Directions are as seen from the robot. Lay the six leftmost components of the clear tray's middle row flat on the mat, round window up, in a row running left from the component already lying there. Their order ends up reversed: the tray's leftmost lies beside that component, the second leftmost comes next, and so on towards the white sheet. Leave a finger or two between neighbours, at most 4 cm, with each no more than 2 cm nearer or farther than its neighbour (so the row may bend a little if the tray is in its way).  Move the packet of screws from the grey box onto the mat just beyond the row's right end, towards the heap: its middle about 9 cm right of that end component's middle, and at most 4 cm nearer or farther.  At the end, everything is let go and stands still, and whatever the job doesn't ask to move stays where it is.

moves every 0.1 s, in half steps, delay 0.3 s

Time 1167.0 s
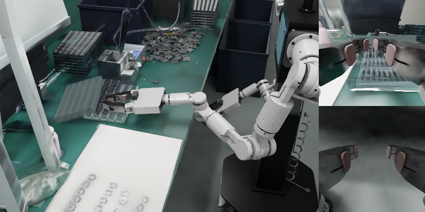C536 R576900771427567515520499598101e710772723 L438775632403518517518502598027e588769544 E500528

hold
hold
L500500500500500500505
L500500500500500500505
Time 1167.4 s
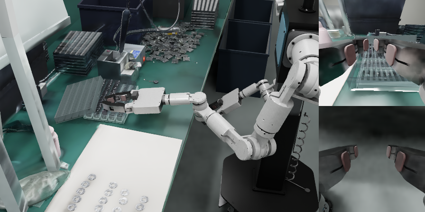C536 R576900771427567515520499598101e710772723 L438775632403518517518502598025e588769544 E500528

hold
hold
hold
L500500500500500500505
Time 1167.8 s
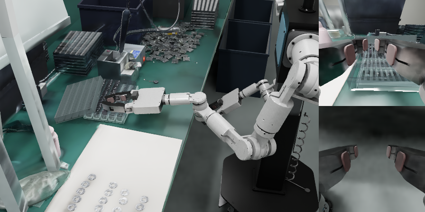C536 R576900771427567515520499598101e710772723 L438775632403518517518502598030e588769544 E500528

L500500500500500500505
hold
hold
hold
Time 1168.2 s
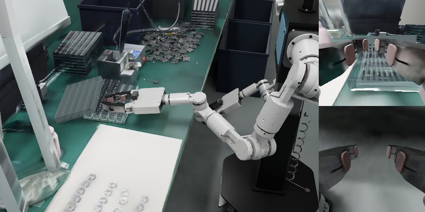C536 R576900771427567515520499598101e710772723 L438775632403518517518502598033e588769544 E500528

L500500498500500500506
hold
hold
hold
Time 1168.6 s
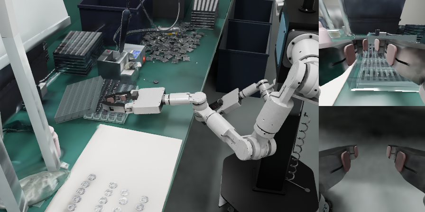C536 R576900771427567515520499598101e710772723 L438775632403518517518502598033e588769544 E500528

hold
L500500500500500500505
hold
hold
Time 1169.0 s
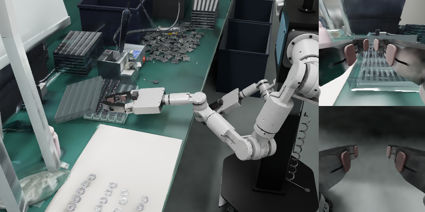C536 R576900771427567515520499598101e710772723 L438775632403518517518502598033e588769544 E500528

hold
hold
L500498500500500500506
hold
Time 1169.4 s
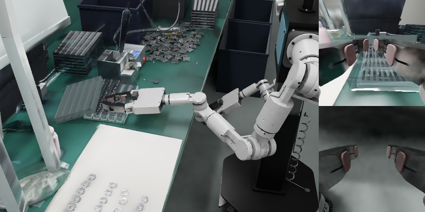C536 R576900771427567515520499598101e710772723 L438775632403518517518502598025e588769544 E500528

hold
hold
hold
L500500502500500500506
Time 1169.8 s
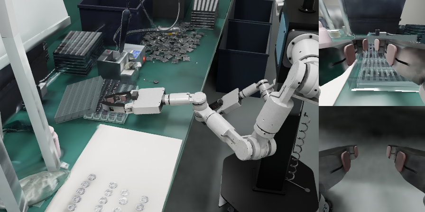C536 R576900771427567515520499598101e710772723 L438775632403518517518502598027e588769544 E500528

hold
hold
hold
L500500500500500500506
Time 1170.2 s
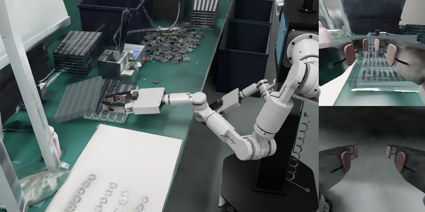C536 R576900771427567515520499598101e710772723 L438775632403518517518502598026e588769544 E500528

hold
hold
hold
hold
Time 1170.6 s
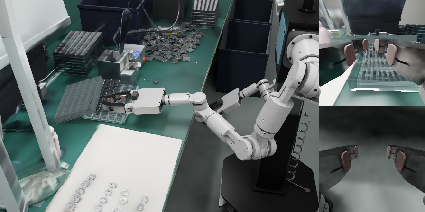C536 R576900771427567515520499598101e710772723 L438775632403518517518502598031e588769544 E500528

L500500500500500500505
L500490508500498492539
L501482516499498484537
L502472522501500484513
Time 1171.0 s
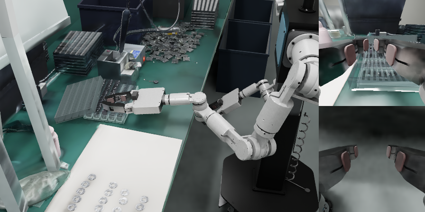C536 R576900771427567515520499598101e710772723 L438775632403518517518502598032e587769545 E500528

L502476518501500485500
L500484518502500487524
L498492523502500487523
L498494521500498488505
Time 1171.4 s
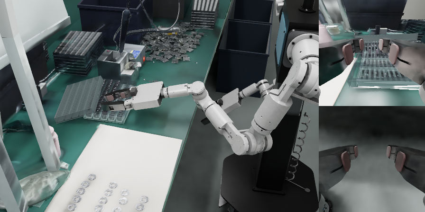C536 R576900771427567515520499598101e710772723 L438773634406531515517502599065e584766551 E500528

L500492518500498490500
L500492518502500491500
L501496514500500492500
L500498510500500492520e475476507
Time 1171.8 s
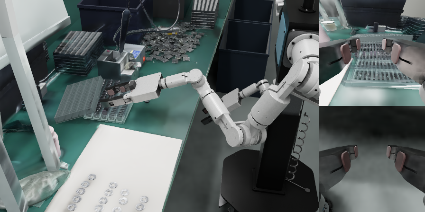C536 R576900771427567515520499598101e710772723 L438772639409539515516499599082e579762557 E500528

L500498512500500492519e472474503
L500494510500500492505
L500496510501500494500
L500496508501498494500
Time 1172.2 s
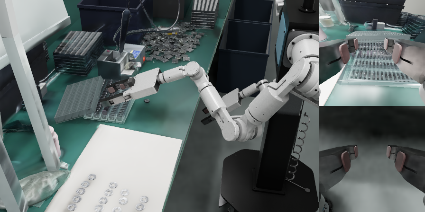C536 R576900771427567515520499598101e710772723 L438772641412545515516498599102e575758561 E500528

L501500506501498494500e478478504
L502496508501500496500e477478498
L499496504499500496500
L499498506499500496500
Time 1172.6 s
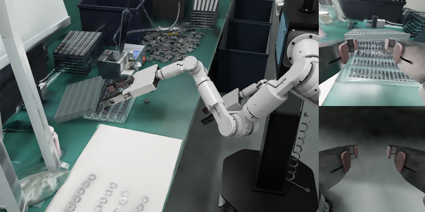C536 R576900771427567515520499598101e710772723 L439772644415550515515496599101e572754564 E500528

L501500506499500496500
L501500504
L503500504499500496500e485484495
L504502501e483482495
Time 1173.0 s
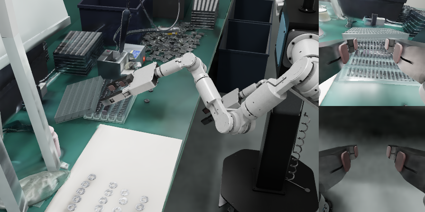C536 R576900771427567515520499598101e710772723 L439772645416552515515496599101e569751564 E500528

L500498502500500498500
L502500502501498496500
L503502504
L503500505502500498500
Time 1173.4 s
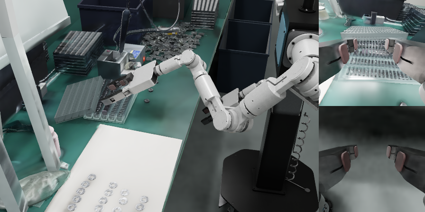C536 R576900771427567515520499598101e710772723 L440772645417554515515496599101e567749565 E500528

Le489488496
Le487488494
L498496498
hold
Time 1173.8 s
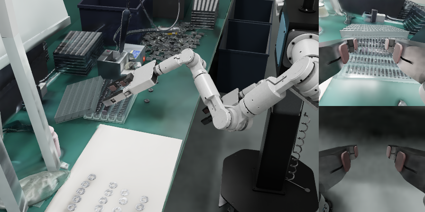C536 R576900771427567515520499598101e710772723 L441773646419556515514495599101e567748565 E500528

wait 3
L498502498
L495504497
L495504497
L496504499
L496502499
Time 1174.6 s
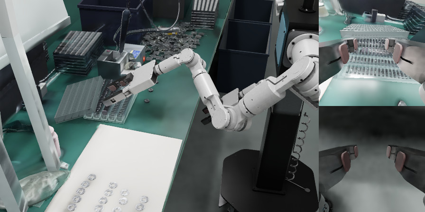C536 R576900771427567515520499598101e710772723 L440773645419556514514495599101e566747564 E500528

L498504498
L500504498
L500506498
L500504500
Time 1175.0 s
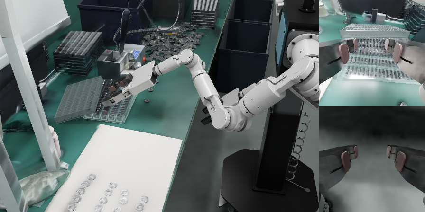C536 R576900771427567515520499598101e710772723 L440774645419556514514495599101e566747564 E500528

L500504500
L500506498
L500506500
hold
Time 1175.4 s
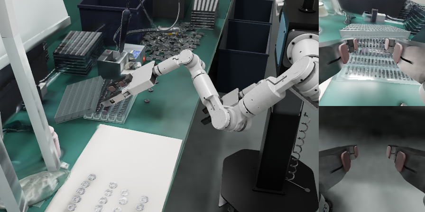C536 R576900771427567515520499598101e710772723 L439774645419556515514495599101e566747564 E500528

L500504500
L500504500
L500504498
hold
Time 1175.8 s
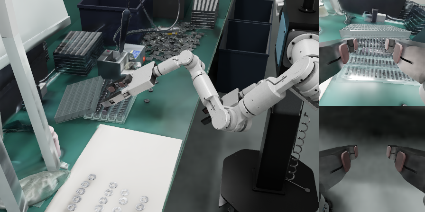C536 R576900771427567515520499598101e710772723 L439774645418556514514495599101e566747563 E500528

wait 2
L500496500
L500494500
L498490502
L498488500
L498484500
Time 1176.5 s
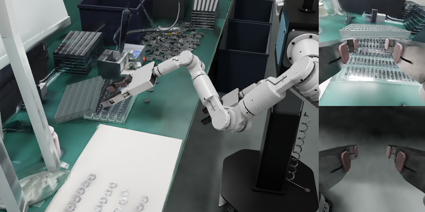C536 R576900771427567515520499598101e710772723 L439774645418556515514495599101e566747563 E500528

L500482500
L498484488499500506473
L493488477498502513473
L493494475499502515500
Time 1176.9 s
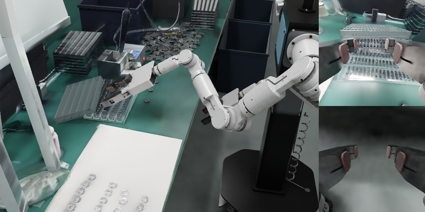C536 R576900771427567515520499598101e710772723 L439774644419557514513495599101e566747563 E500528

L495496475499500515500
L498498480498502513500
L500502482499502515483e536542474
L500506482500500518482e548550476
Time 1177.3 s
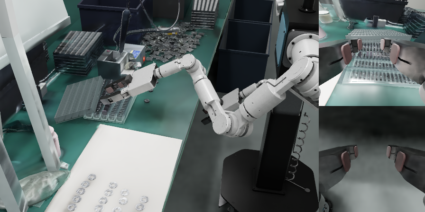C536 R577900771427567515520499598101e710772723 L437770640413547514515498599074e569753557 E500528

L503512485502502518500
L503510485499502515500
L503510483498500513485
L503508485498500513484e540530486
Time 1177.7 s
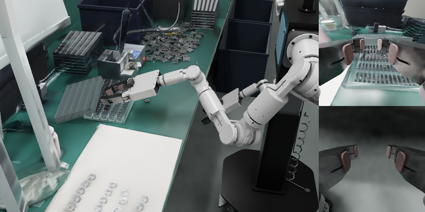C536 R577900771427567515520499598101e710772723 L437770638408536516517499599052e574759552 E500528

L504508489498502513500e541530492
L502510491500502510500
L502506489500500508500
L502504487500500508500
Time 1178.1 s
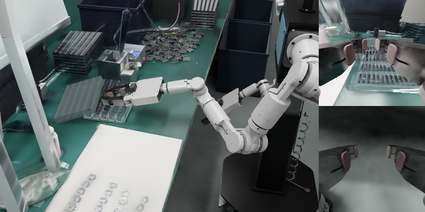C536 R577900771427567515520499598101e710772723 L438770635405526517518501598037e580764547 E500528

L500504492500500508500
L499506494499500504496e519510502
L500506498e516510507
L500506498500500500505
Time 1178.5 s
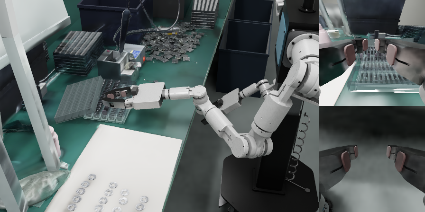C536 R577900771427567515520499598101e710772723 L438771633403519517518502598028e585768545 E500528

L500506498498500500506
L500506498
L500504500
L500504498
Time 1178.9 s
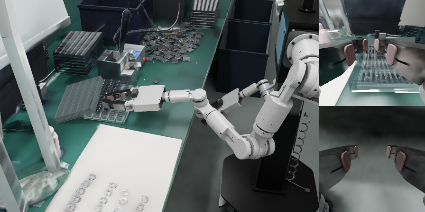C536 R577900771427567515520499598101e710772723 L438772632403519517518502598032e587769545 E500528

L500504500
L500504498
L500504498500500502505
L500504498
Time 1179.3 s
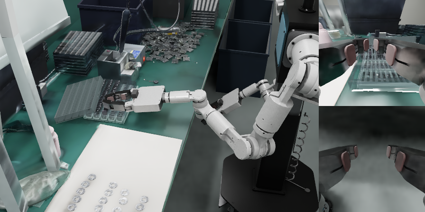C536 R577900771427567515520499598101e710772723 L438773632403519517518503598025e587769545 E500528

L500506498
hold
hold
L500498500500500500505
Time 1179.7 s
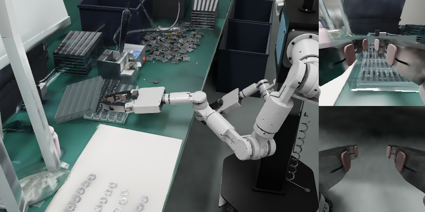C536 R577900771427567515520499598101e710772723 L438774632403518517518502598027e587769544 E500528

L500498500500500500505
hold
hold
hold
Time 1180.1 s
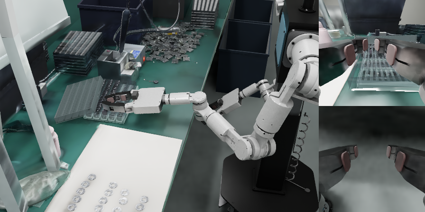C536 R577900771427567515520499598101e710772723 L438775632403518517518502598033e587769544 E500528

L500500500500500500506
hold
hold
hold
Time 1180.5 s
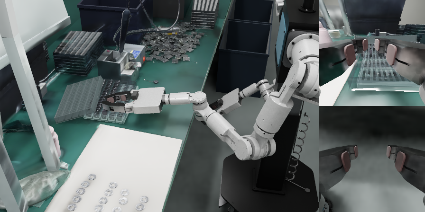C536 R577900771427567515520499598101e710772723 L438775632403518517518502598033e587769544 E500528

L500500500500500500506
hold
hold
hold
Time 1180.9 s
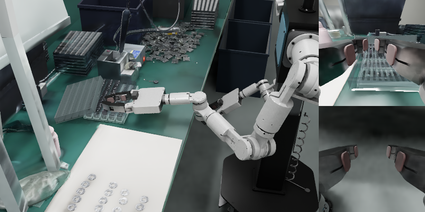C536 R577900771427567515520499598101e710772723 L438775632403518517518502598033e587769544 E500528

hold
L500500500500500500505
hold
hold
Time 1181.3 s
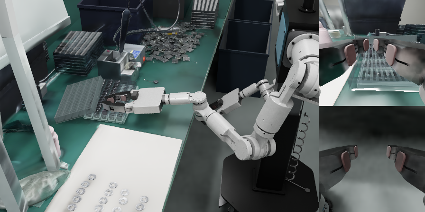C536 R577900771427567515520499598101e710772723 L438775632403518517518502598031e587769544 E500528

hold
hold
L500500500500500500506
hold
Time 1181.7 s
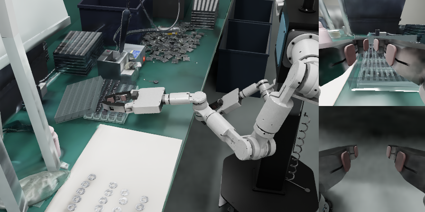C536 R577900771427567515520499598101e710772723 L438775632403518517518502598028e587769544 E500528

hold
hold
L500500500500500500505
L500500500500500500505
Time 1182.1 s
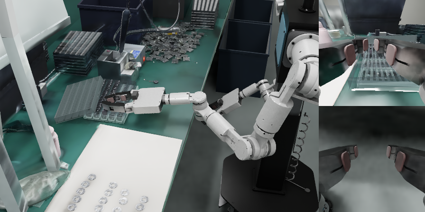C536 R577900771427567515520499598101e710772723 L438775632403518517518502598025e587769544 E500528

hold
hold
hold
L500500500500500500505
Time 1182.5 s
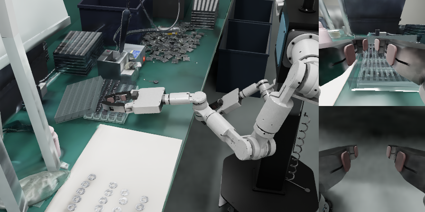C536 R577900771427567515520499598101e710772723 L438775632403518517518502598027e587769544 E500528

L500498500500500500505
hold
hold
hold
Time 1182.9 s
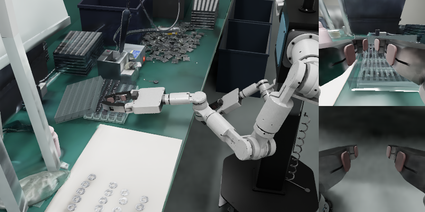C536 R577900771427567515520499598101e710772723 L438775632403518517518502598033e587769544 E500528

hold
L500500500500500500506
hold
hold
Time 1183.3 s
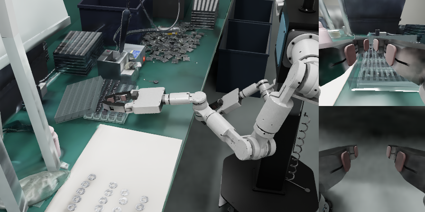C536 R577900771427567515520499598101e710772723 L438775632403518517518502598032e587769544 E500528

hold
hold
L500500500500500500505
hold
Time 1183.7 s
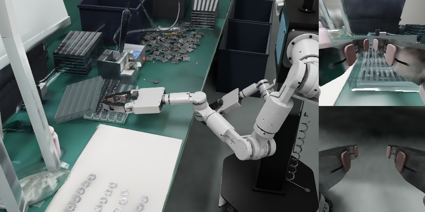C536 R577900771427567515520499598101e710772723 L438775632403518517518502598028e587769544 E500528

hold
hold
hold
L500500500500500500505
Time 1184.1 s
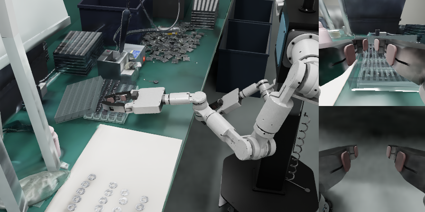C536 R577900771427567515520499598101e710772723 L438775632403518517518502598026e587769544 E500528

hold
hold
hold
hold
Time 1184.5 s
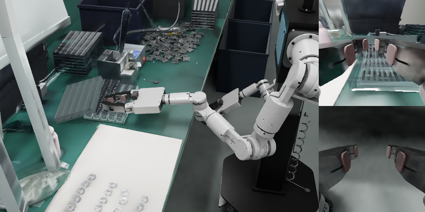C536 R577900771427567515520499598101e710772723 L438775632403518517518502598030e587769544 E500528

L498498500500500500505
hold
hold
hold
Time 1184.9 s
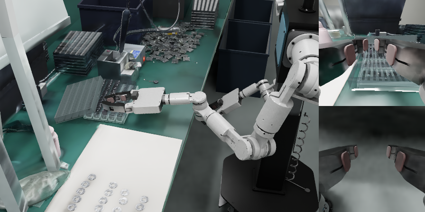C536 R577900771427567515520499598101e710772723 L438775632403518517518502598032e587769544 E500528

hold
L500500500500500500505
L500500500500500500506
hold
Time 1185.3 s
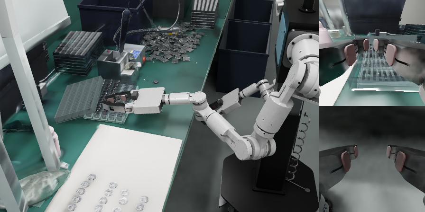C536 R577900771427567515520499598101e710772723 L438775632403518517518502598025e587769544 E500528

hold
hold
hold
L500500500500500500505
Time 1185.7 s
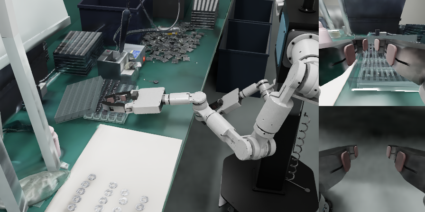C536 R577900771427567515520499598101e710772723 L438775632403519517518502598028e587769544 E500528

L500502498500500500505
L498504498
L496504499
L498504498
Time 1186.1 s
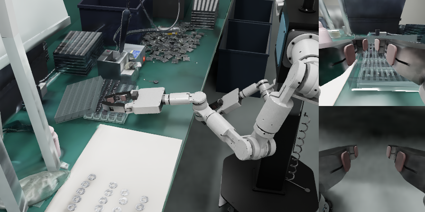C536 R577900771427567515520499598101e710772723 L438775632403519517518502598033e587769544 E500528

L498504500
L498506500500500500505
L500504498
L500504498
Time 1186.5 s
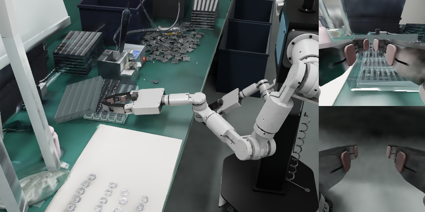C536 R577900771427567515520499598101e710772723 L437776632403519517518502598032e587769544 E500528

L498504500
L498504500
L498506500500500500506
L500506500
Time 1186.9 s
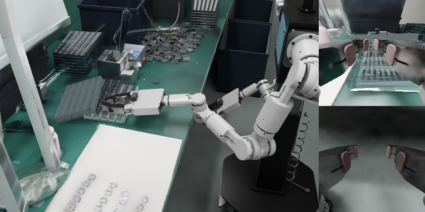C536 R577900771427567515520499598101e710772723 L437777632403518517518503598024e587769544 E500528

L500504498
hold
hold
hold
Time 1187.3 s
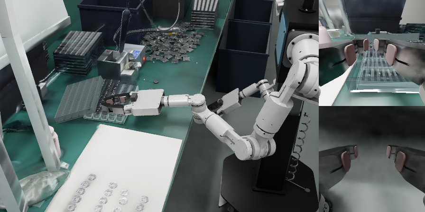C536 R577900771427567515520499598101e710772723 L436777632403518517518503598027e587769544 E500528

hold
hold
hold
hold
